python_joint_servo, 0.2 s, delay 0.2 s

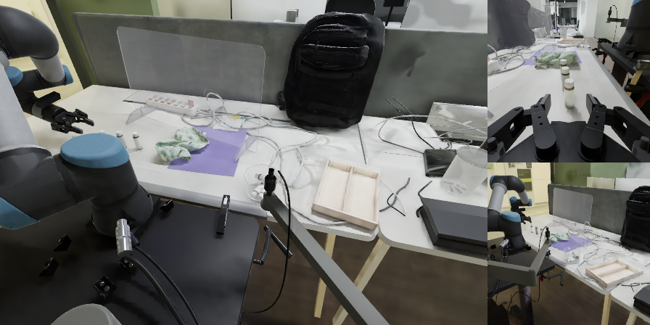R joints -128 -33 66 -55 -126 167, 341 417 86, 0 -95 -30, -100 0 0, 55. Camera -342 -419 596, 76 19 -63, 24 -97 0
arm.servo_j([-2.235, -0.573, 1.146, -0.954, -2.201, 2.914])
arm.gripper.move(0.055)

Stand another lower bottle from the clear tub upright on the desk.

arm.servo_j([-2.218, -0.568, 1.051, -0.855, -2.183, 2.923])
